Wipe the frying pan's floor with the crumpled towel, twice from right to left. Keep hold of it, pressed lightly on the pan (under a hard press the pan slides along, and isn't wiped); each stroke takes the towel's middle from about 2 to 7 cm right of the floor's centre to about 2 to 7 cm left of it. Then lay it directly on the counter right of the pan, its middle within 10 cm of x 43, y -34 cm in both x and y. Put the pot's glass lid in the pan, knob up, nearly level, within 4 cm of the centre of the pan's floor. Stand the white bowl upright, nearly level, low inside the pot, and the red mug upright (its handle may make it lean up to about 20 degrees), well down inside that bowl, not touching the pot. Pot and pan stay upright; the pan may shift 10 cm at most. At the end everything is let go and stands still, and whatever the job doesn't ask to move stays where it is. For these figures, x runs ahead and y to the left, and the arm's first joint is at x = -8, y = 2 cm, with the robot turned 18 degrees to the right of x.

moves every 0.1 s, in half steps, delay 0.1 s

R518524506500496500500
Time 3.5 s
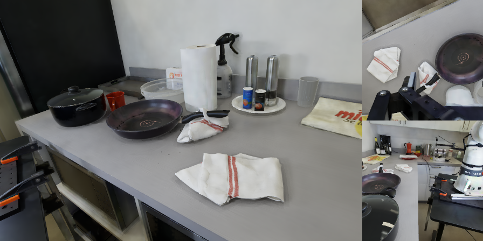C526 R426481384517598504451505587088e312429320

R536548509500492500500
R553568513501490502500
R546562508501490502500
R550564507501488502500
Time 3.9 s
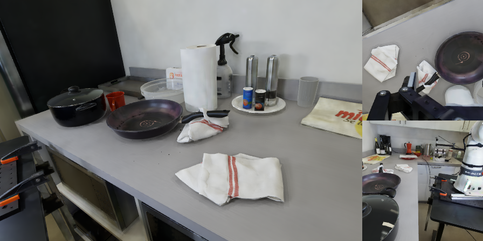C526 R431488386517598505449504586088e316427322

R553564510500486500500
R559570511502484499500
R547556510500488500500
R549560509500488500500
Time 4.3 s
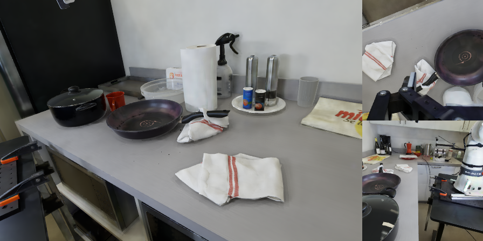C526 R438498387516598507445503584088e322423325

R553562510500486500500
R560570513502484499500
R547558510500486500500
R550560510500488500500
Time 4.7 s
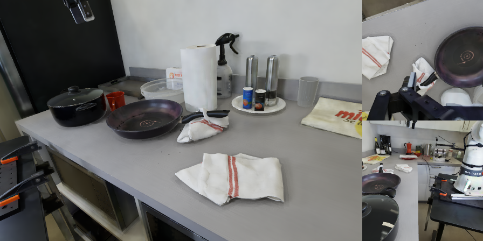C526 R445507389516598509441502581088e331420328

R553562513500486500500
R560568515502484499500
R549556512500488500500
R551560512500488500500
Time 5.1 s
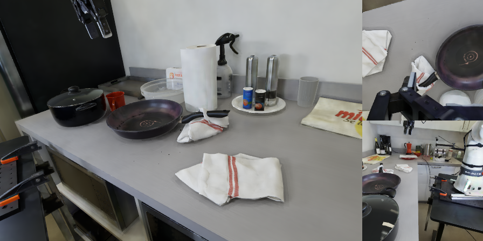C526 R452517391516598509437503577088e340418332

R555560516500486500500
R564566520503486500500
R555552516503488500500
R558556519504488502500
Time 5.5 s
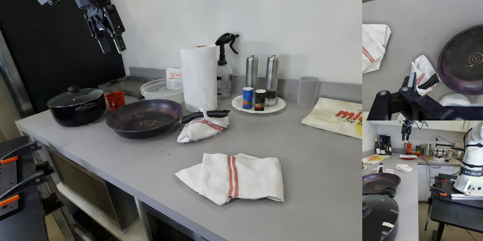C526 R458526392516598510433503574088e349417337

R562558521504488502500
R567566525504486502500
R558554519503488500500
R561558520501488502500
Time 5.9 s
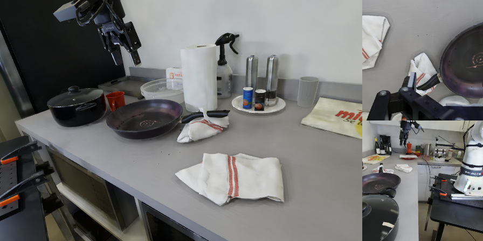C526 R465536394515598512429502570088e359418343

R565562521503488500500
R570568522503486500500
R561556517503490500500
R564560517503490500500
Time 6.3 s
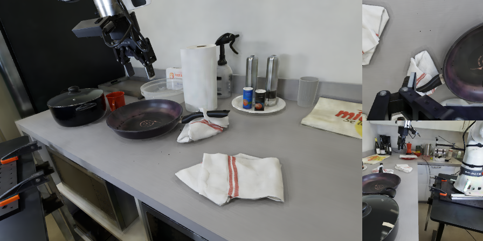C526 R472545396513598513425501567088e370420350

R566562520503488500500
R572568521502486499500
R562556516502488499500
R565562516502490499500
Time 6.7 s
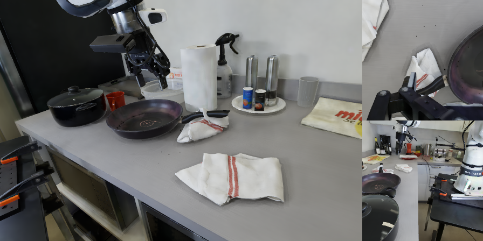C526 R478554398512598514422501563088e379424356

R568564516503488500500
R571568519504488499500
R564558517504490499500
R559554518504490499500
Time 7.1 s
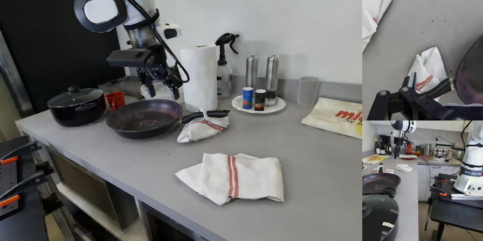C526 R485563399512598515419501559088e388430361

R554546518504492499500
R548538517504492499500
R544532515504494499500
R538528515504494499500
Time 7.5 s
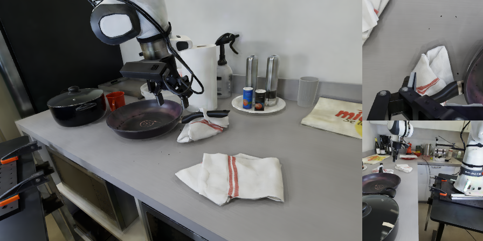C526 R490570401511598515417500556088e395435364

R534522513504494499500
R530518511504494499500
R529516510504496499500
R527516511
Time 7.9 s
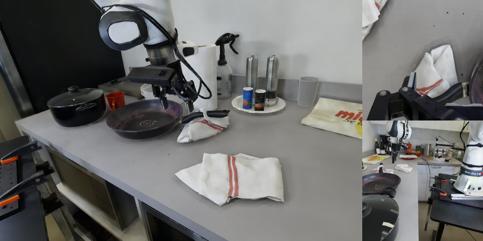C526 R493573401510598516416500554088e399438365

R526516509
R522512510504496499500
R518506509
R516502507
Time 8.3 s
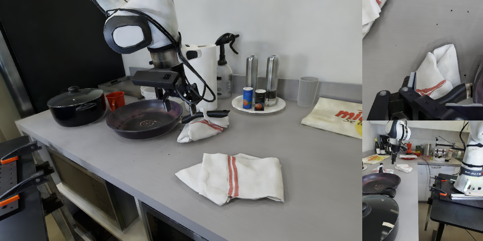C526 R495575402510598516416500554088e400440366

R514500507
R514498507
R512498505
R511500504
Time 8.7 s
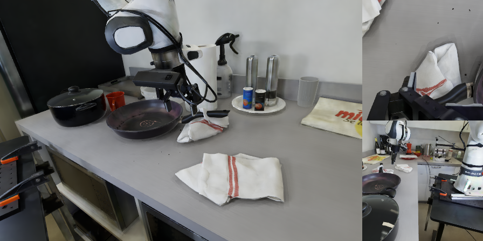C526 R496575402510598517415500553088e401440366

R507500502
hold
hold
hold
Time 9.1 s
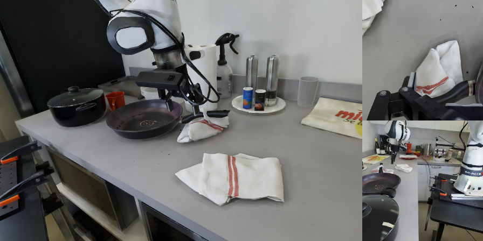C526 R497575403511598518415500553088e402442366

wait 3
R511520517500498500500
R524542532500496500500
R537562547500494500500
R536558540
R531572531
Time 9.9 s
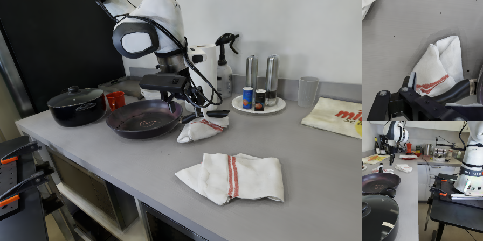C526 R499580408510598518414499551088e405446368

R526580522
R523584518
R521576516
R517566514
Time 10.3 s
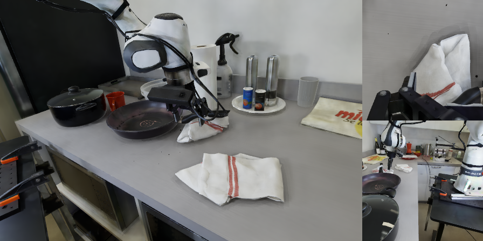C526 R501592410509598518414499550088e411454371

R515554511
R513542510
R509534508
R508528506
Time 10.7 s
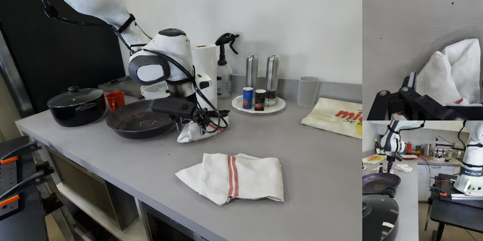C526 R502599412509598518414499550088e414460372

R507524505
R505522506
R504520505
R504520505
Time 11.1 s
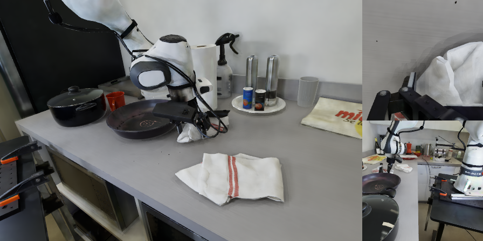C526 R502603412509598518414499551088e415462373

R504516505
R505510503
R505506503
R504502502
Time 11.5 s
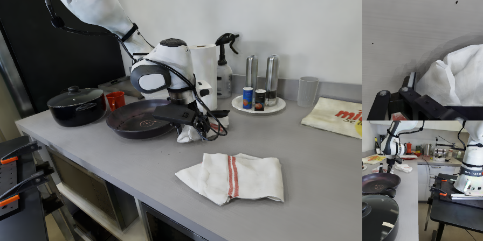C526 R502604413509598518414499551088e416463373

R504500502
R504500502
hold
hold
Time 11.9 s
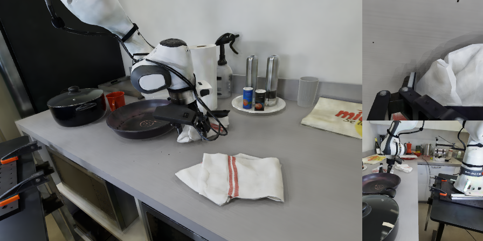C526 R502604413510598518414499550088e416464373

hold
hold
hold
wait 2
R500500500500498500460
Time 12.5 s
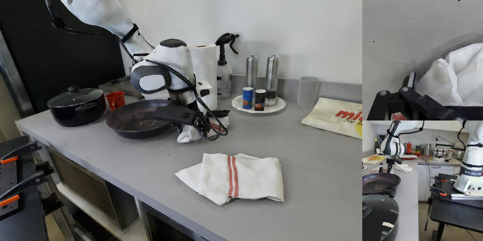C526 R502604413510598518414500550088e416464373

R500500500500498500460
R499500498500500500460
R493508495498500501460
R492512491497500503460
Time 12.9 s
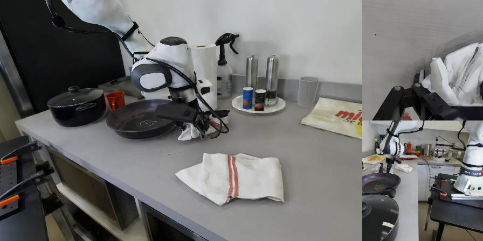C526 R503602415511597520413500550056e416463373

R491516486497500503460
R493518480496500501460
R493520480496500501460
R495520478496500501460
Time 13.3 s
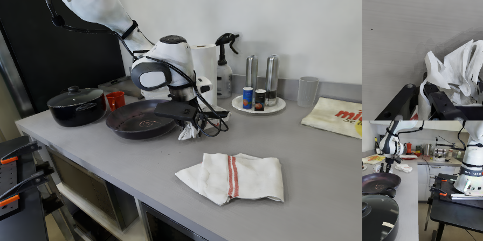C526 R503602416511597520413499550043e416463373

R495520478496500501460
R495520478
R495520478
R495520478
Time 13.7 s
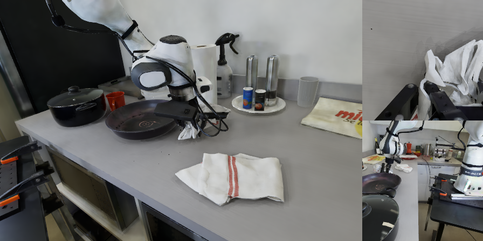C526 R503602416511597520413499550041e416463373

R495520478
R495520478
R495520478
R495520478
R494520477
R494520477
R494520477
R494520477
R494520477
R503512463494510502490
R512504451494518502490
R518504431493530504490
R524504410493538504490
R515504396490540503490
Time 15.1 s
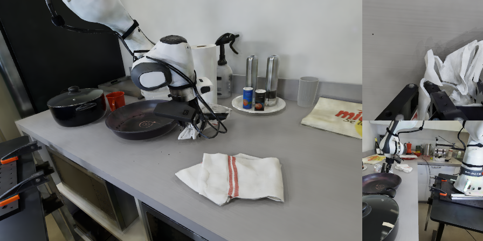C526 R504602413511597520418498557040e416463372

R505504397490538503490
R492504406490536503490
R483506426490526503490
R475506432490522503490
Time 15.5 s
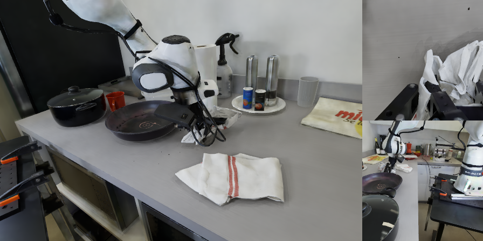C526 R507602404513598517427498568038e416462371

R469504438490520503463
R466504437491520505465
R465504436491520505466
R465506436490518503468
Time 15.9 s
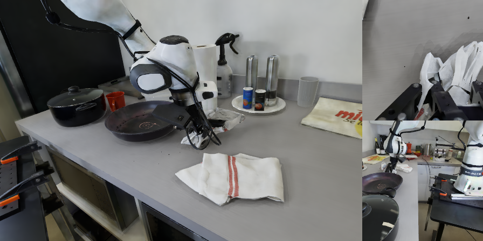C526 R506601402514598517431497573031e415461371

R465506436490518503469
R463506437490518503469
R463506443491516505490
R464506447491512505490
